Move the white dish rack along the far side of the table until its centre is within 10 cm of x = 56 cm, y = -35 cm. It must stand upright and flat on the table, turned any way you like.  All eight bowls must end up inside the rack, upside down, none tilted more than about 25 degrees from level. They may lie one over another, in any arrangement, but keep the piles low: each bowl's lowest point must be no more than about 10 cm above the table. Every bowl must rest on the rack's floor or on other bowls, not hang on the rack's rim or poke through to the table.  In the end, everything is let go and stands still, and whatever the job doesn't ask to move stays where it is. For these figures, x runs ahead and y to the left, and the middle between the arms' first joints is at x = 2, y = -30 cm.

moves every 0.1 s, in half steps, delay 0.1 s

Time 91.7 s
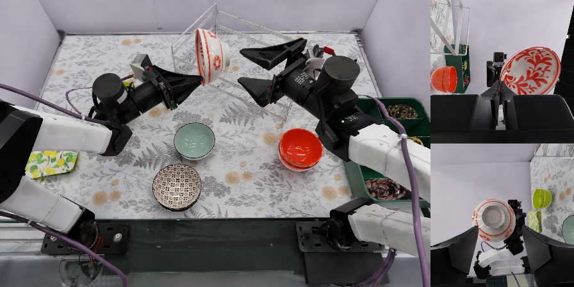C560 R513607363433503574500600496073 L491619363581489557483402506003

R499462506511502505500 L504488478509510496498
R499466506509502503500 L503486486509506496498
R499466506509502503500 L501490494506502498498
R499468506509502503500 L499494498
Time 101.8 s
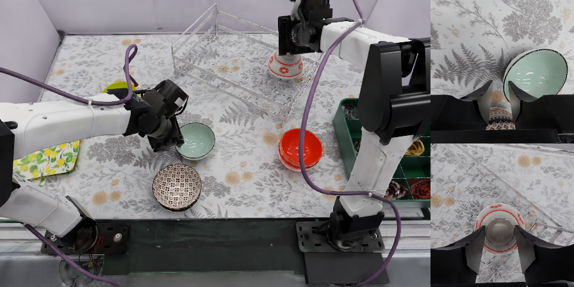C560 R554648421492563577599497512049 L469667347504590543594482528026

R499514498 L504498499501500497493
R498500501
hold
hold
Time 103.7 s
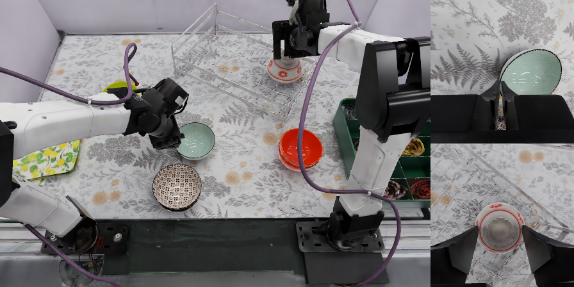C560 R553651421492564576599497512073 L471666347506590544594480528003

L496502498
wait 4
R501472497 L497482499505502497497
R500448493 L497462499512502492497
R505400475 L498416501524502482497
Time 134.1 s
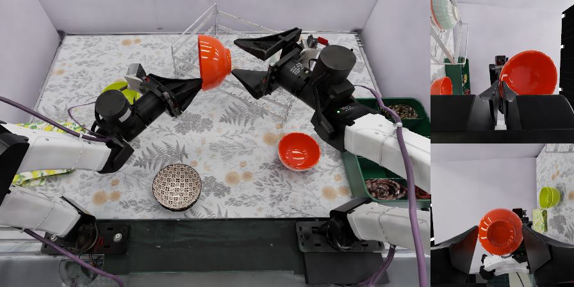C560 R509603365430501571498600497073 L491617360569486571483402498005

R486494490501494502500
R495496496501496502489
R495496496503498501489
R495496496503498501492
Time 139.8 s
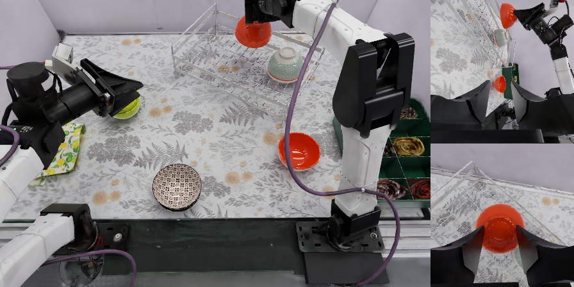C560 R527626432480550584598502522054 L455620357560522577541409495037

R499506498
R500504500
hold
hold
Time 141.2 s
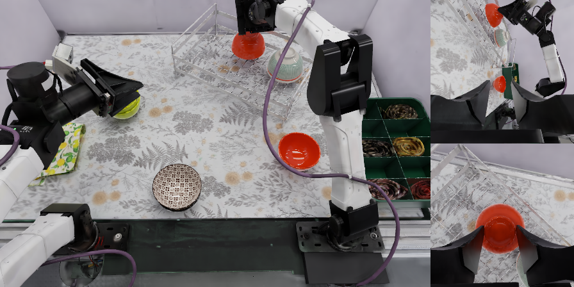C560 R524647440484565575598500522054 L455620357560522577541409495037

R499516496
R499506496
R499506496
R499506496
R499506496501500502521
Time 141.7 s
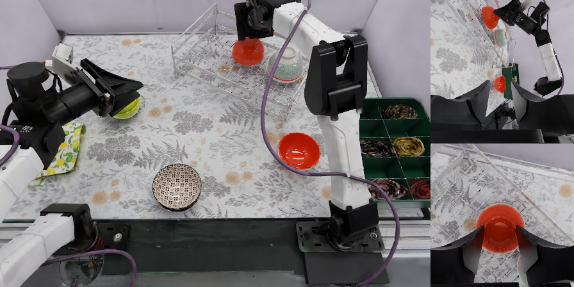C560 R525650439484567573598499522054 L455620357560522577541409495037

R499506496501500502521
R501506494498500501520
R499494496
R498488497
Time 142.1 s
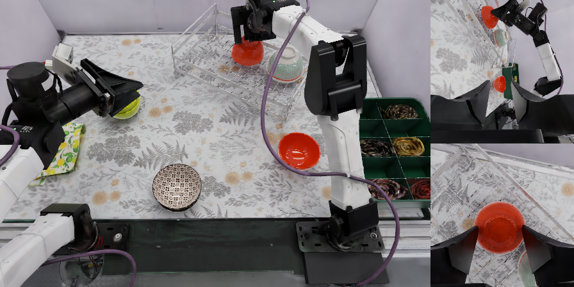C560 R525653439484567573598499522074 L455620357560522577541409495037

R499488496
R499488496
R499488496
R501488497
R501488497
R501490497
R501490497
R501494497
hold
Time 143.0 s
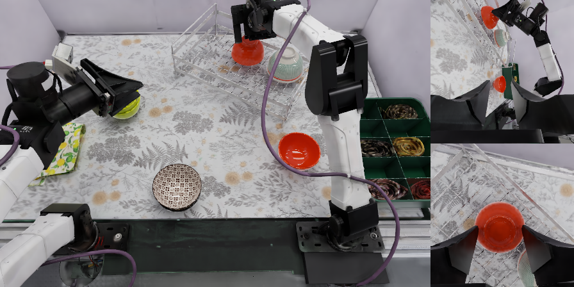C560 R525651439484566573598499522074 L455620357560522577541409495037

hold
hold
hold
hold
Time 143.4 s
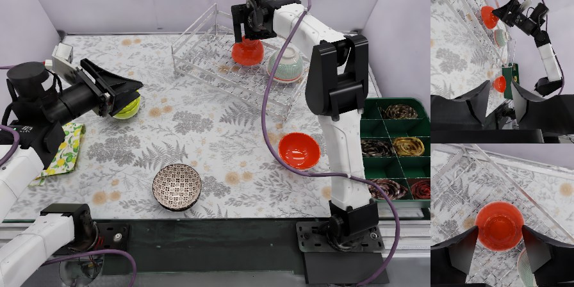C560 R525651439484567573598499522074 L455620357560522577541409495037

hold
R498492501 L526506495497502507500
R498482501 L550512488494504513500
R507440478506500501500 L600522476489508527500
R514396459512500504500 L630534468482510538500
R531364431517502503500 L642548467479506548500
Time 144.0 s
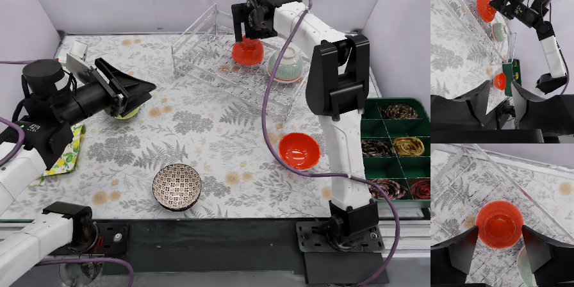C560 R525649437485567572598499522074 L467619354563525573545411491037

R542340416522502504500 L633560476478498553500
R576364415522510504500 L622574481477492559500
R603402421518514502500 L618570481480492559500
R635446431514522500500 L617560477480492557500
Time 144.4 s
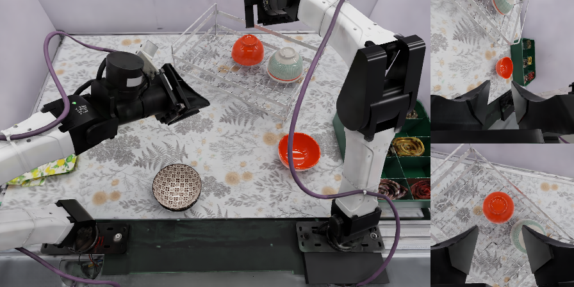C560 R531623422483559579598500521074 L494625348563547562564423493037

R655468444511526498500 L619550473484494554500
R659472446512526497500 L619552469482496556500
R652462446515524497500 L615560464481500558500
R648456444517522496500 L603566463481500558500
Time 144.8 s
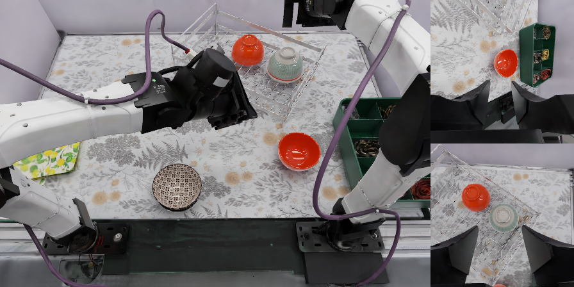C560 R555614409494554584600501506074 L520629344553564555579439495037

R647452442517522496500 L589570460481502558500
R634460449514518496500 L559592463481500558500
R621474455510514493500 L535610467480500559500
R586494471504508495500 L496622476482496556500
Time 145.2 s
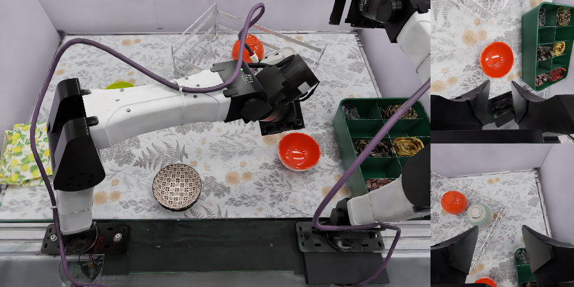C560 R579602398508545589600502490074 L542637341542577548589455495037

R559512484 L472620483485496549500
R529526500495496496500 L456594484491496540500
R512534507492494496500 L459560486496496529500
R504534509492496496500 L469532490499496520500
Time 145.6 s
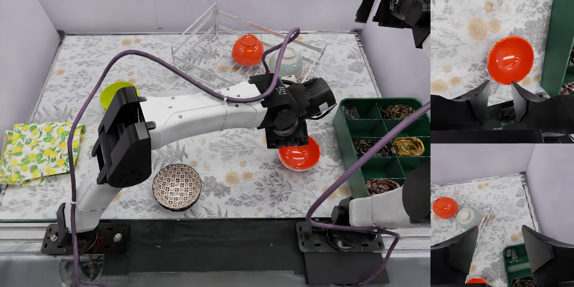C560 R588598394512541590599502486074 L544652340527586542596471498037

R504532509492496496500 L472520490500498517500
R504530509492496496500 L474518491498498516500
R504530509492496496500 L474518491498498516500
R504528509493498497500 L474516491500498514500
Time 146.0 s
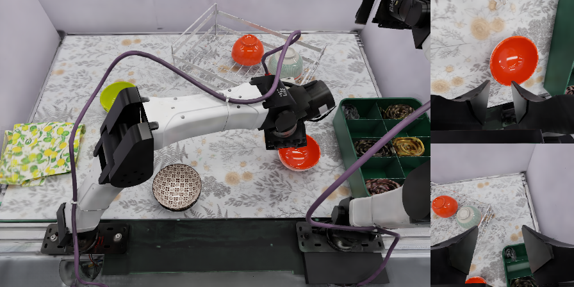C560 R588598394511542590599501487074 L543654340526587542596473498037

R506526508494498499500 L474516491500498514500
R504520509 L477514491499498513500
R506512508 L483512490499498510500
R504502507 L490510492500500507500
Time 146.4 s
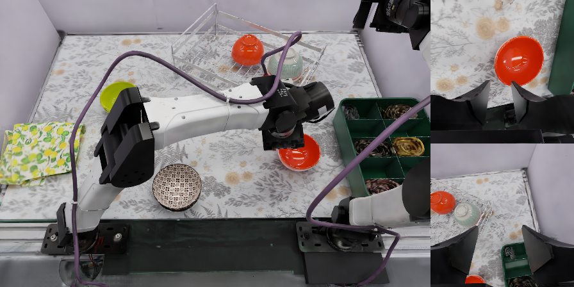C560 R588602394510545589599500489074 L541655340522588542597477499037

R502494503 L496504493
R502492503
R499492503
R501494502
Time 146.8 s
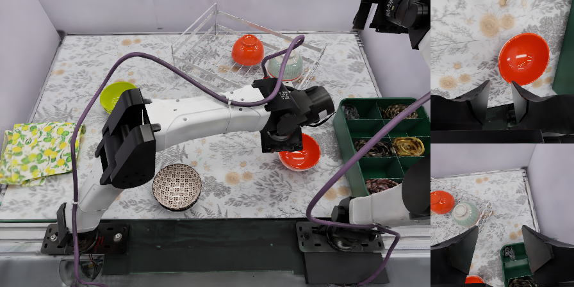C560 R589602395510545589599500489074 L540655339519589542598479499037

R501496502
hold
hold
hold
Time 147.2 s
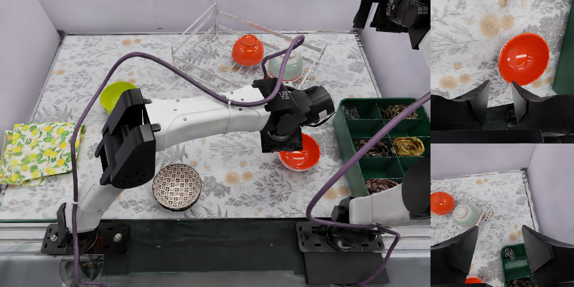C560 R589602395510544589599500489074 L540655339519588542598479499037

hold
L504524509496498498500
L506548520495496496500
L508558523493496497500
L508564523493496500500
L510556522493496500500
L512544518493498500500
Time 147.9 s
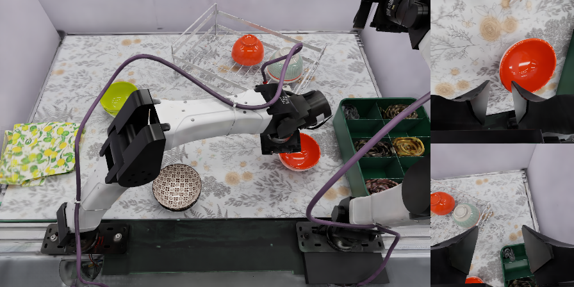C560 R589602395510544589599500489074 L540662341517589542598481501037

L513524513495498496489
L514506510496500493489
L516492509496500491492
L516486509498500489500
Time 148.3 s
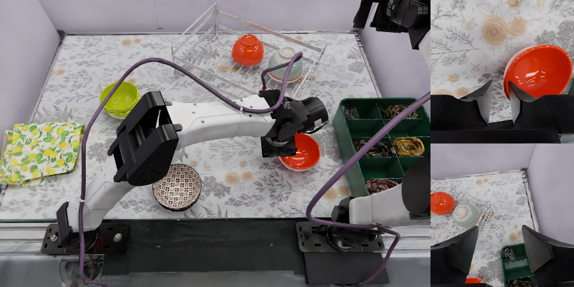C560 R589602395510544589599500489074 L540668342514590541599484502027

L513488508496500491500
L513488508497500492500
L513488508497498492491
L511488505500500493491
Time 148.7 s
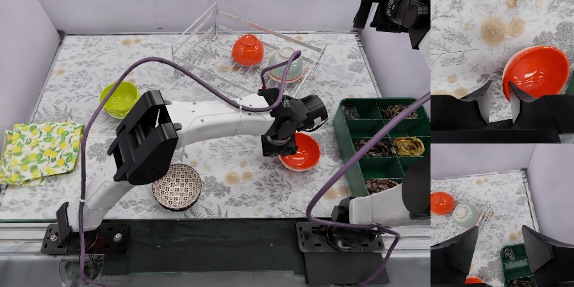C560 R589602395510544589599500489074 L541668342516590540598482502026

L506496501501500497493
hold
L498504497
L498504497
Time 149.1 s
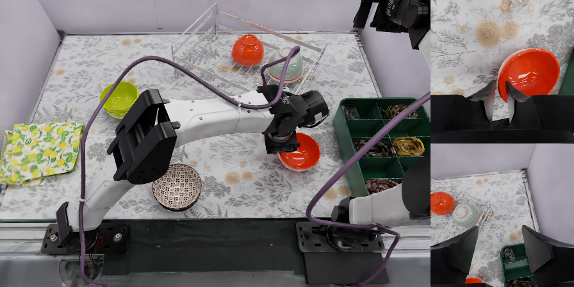C560 R589602395510544589599500489074 L542666343518590540598479502018

L498504497498500501482
L496504498498500501482
L496504498499500503490
L496502498499500503495
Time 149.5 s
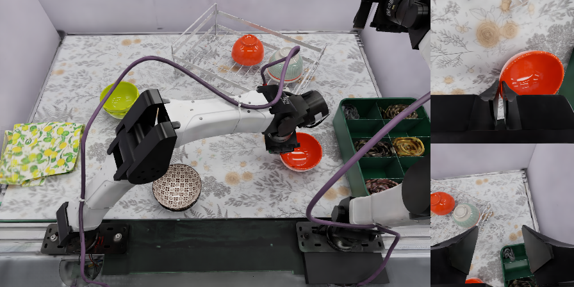C560 R589602395510544589599500489074 L542666343519590540598479502005

L496502498499500503495
L496502501499500503495
hold
hold
